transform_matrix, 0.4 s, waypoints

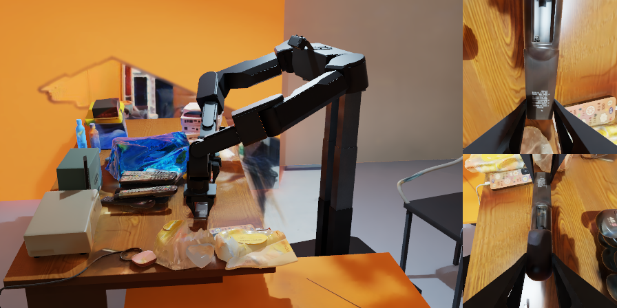R 474 68 62, 24 63 -74, 93 -37 -1, 40. L 553 249 47, -6 -14 -99, -93 37 1, 42. Camera 1008 1740 816, -33 -88 -34, -94 35 0
right matrix: 0.277 0.930 0.240 0.474 0.681 -0.366 0.634 0.068 0.677 -0.012 -0.736 0.062; gripper: 0.040
left matrix: -0.363 -0.930 -0.064 0.553 -0.920 0.368 -0.138 0.249 0.152 0.009 -0.988 0.047; gripper: 0.042

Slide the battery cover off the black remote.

right matrix: 0.281 0.927 0.246 0.475 0.683 -0.374 0.628 0.064 0.674 -0.009 -0.738 0.063; gripper: 0.025
left matrix: -0.348 -0.936 -0.058 0.554 -0.926 0.353 -0.132 0.259 0.144 0.008 -0.989 0.048; gripper: 0.025
